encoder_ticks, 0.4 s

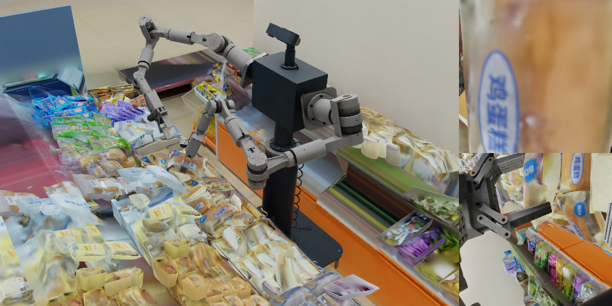R joints -52 23 35 -109 158 36 4, 409 -188 258, 4 91 -42, -14 -41 -90, 80. L joints 3 89 -30 -89 -71 81 -52, 415 -49 186, 16 -37 -92, -74 -66 14, 81. Camera 1116 1302 1274, -46 -68 -56, -83 56 0
1454,2312,2445,810,3841,2462,2090,80,2077,3064,1710,1038,1244,2969,1453,81

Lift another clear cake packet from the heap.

1454,2312,2445,810,3841,2462,2090,81,2134,3048,1676,1005,1285,2896,1708,80
